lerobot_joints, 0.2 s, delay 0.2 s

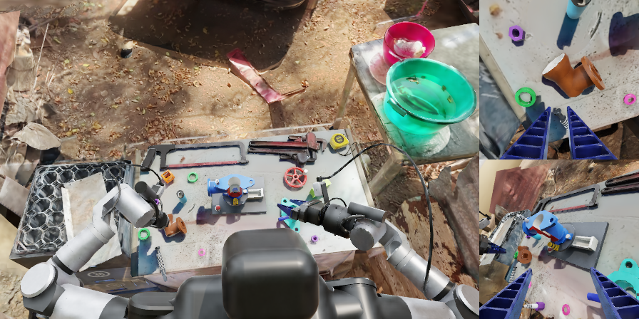R joints 7 -71 9 -131 -93 27 -83, 342 -146 191, 55 71 -45, 37 -69 -63, 76. L joints -31 76 -29 -118 73 84 63, 320 307 112, 10 -4 -99, -30 -95 1, 23. Camera 18 17 1204, 44 -1 -90, -6 -100 -2
{"right_j1.pos": 7.0, "right_j2.pos": -70.7, "right_j3.pos": 8.7, "right_j4.pos": -131.2, "right_j5.pos": -92.8, "right_j6.pos": 26.8, "right_j7.pos": -83.1, "right_grip.pos": 73, "left_j1.pos": -31.0, "left_j2.pos": 75.8, "left_j3.pos": -29.2, "left_j4.pos": -117.9, "left_j5.pos": 72.6, "left_j6.pos": 84.1, "left_j7.pos": 62.6, "left_grip.pos": 22}

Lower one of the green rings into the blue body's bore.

{"right_j1.pos": 7.0, "right_j2.pos": -70.7, "right_j3.pos": 8.7, "right_j4.pos": -131.2, "right_j5.pos": -92.8, "right_j6.pos": 26.8, "right_j7.pos": -83.1, "right_grip.pos": 73, "left_j1.pos": -28.3, "left_j2.pos": 76.9, "left_j3.pos": -29.8, "left_j4.pos": -111.0, "left_j5.pos": 73.9, "left_j6.pos": 82.8, "left_j7.pos": 68.8, "left_grip.pos": 22}
